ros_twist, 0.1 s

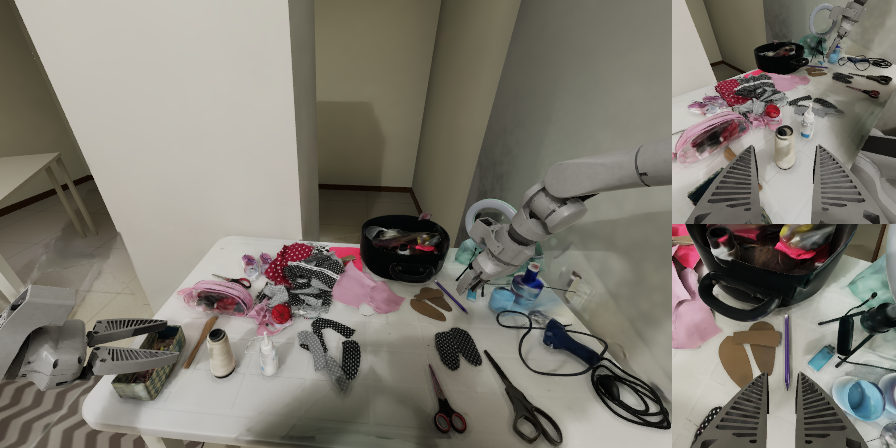R 459 -343 83, 32 11 -94, 32 -95 0, 37. L 209 349 171, 53 -63 -57, -76 -65 0, 79. Base. Camera -119 28 616, 87 0 -49, 1 -100 1

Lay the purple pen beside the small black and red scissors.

right_twist: {linear: {x: 0.030, y: -0.010, z: 0.005}, angular: {x: 0.00, y: -0.01, z: 0.10}}
right_gripper: {position: 0.038}
left_twist: {linear: {x: 0.000, y: 0.000, z: 0.000}, angular: {x: 0.00, y: 0.00, z: 0.00}}
left_gripper: {position: 0.080}
cmd_vel: {linear: {x: 0.000, y: 0.000}, angular: {z: 0.00}}
